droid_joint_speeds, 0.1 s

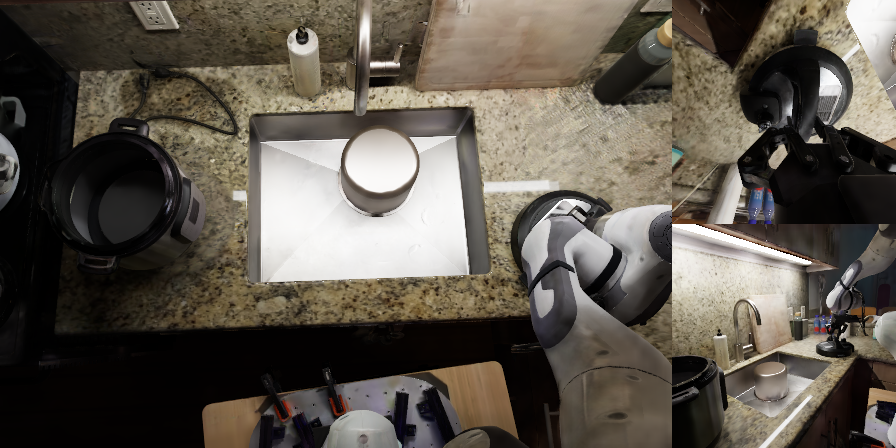R joints 82 -13 -138 -127 -14 152 10, 349 -506 95, 17 -22 -96, 81 58 1, 41. Camera 242 4 989, 23 -4 -97, -15 -99 0

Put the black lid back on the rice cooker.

[-0.01, 0.00, 0.01, 0.00, 0.03, 0.00, -0.03, 0.99]
